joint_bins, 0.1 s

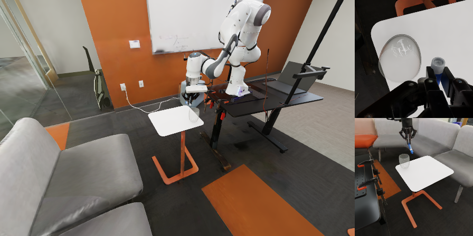R joints 58 25 -40 -129 15 144 105, 509 141 206, -1 -12 -99, 99 -14 1, 15. Camera 884 961 691, -26 -78 -57, -95 32 0

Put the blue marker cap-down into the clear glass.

128 128 128 128 128 128 128 1
